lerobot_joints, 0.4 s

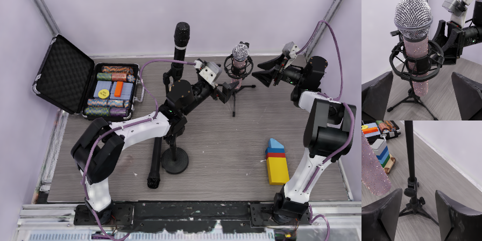R joints -15 112 67 43 -72 -1, 488 -260 204, 53 85 -1, 85 -53 -1, 47. L joints -47 106 71 46 3 4, 386 -119 302, 63 -76 18, -76 -65 -8, 82. Camera -159 12 964, 49 2 -87, 0 -100 -3
{"right_j1.pos": -14.7, "right_j2.pos": 112.3, "right_j3.pos": 67.5, "right_j4.pos": 42.9, "right_j5.pos": -71.8, "right_j6.pos": -1.3, "right_grip.pos": 54, "left_j1.pos": -47.3, "left_j2.pos": 106.0, "left_j3.pos": 70.7, "left_j4.pos": 46.2, "left_j5.pos": 3.4, "left_j6.pos": 4.2, "left_grip.pos": 95}

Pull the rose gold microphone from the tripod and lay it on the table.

{"right_j1.pos": -14.7, "right_j2.pos": 112.3, "right_j3.pos": 67.5, "right_j4.pos": 42.9, "right_j5.pos": -71.8, "right_j6.pos": -1.3, "right_grip.pos": 54, "left_j1.pos": -46.6, "left_j2.pos": 108.3, "left_j3.pos": 72.5, "left_j4.pos": 52.7, "left_j5.pos": 4.0, "left_j6.pos": 2.9, "left_grip.pos": 95}
